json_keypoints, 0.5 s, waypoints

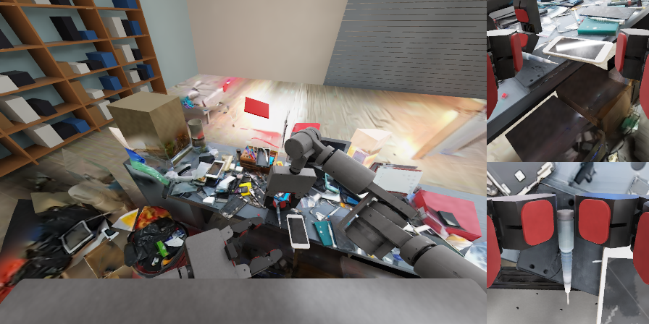R 612 -166 25, 7 9 -99, -3 -99 -10, 2. L 414 -83 130, 48 -82 -33, -88 -43 -21, 106. Base. Camera 131 1 756, 75 0 -66, 0 -100 0
{"right": {"points": [603.7, -177.4, 143.9, 612.5, -155.1, 25.8, 611.9, -177.2, 23.6]}, "left": {"points": [356.5, 14.6, 169.5, 358.2, -110.2, 116.7, 468.9, -56.6, 143.7]}, "base": [0.0, 0.0, 0.000]}

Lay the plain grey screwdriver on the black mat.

{"right": {"points": [604.9, -178.5, 145.1, 614.5, -141.7, 28.4, 612.8, -193.2, 23.5]}, "left": {"points": [365.1, 20.6, 169.6, 366.4, -103.8, 115.8, 477.3, -50.9, 143.8]}, "base": [0.0, 0.0, -0.001]}
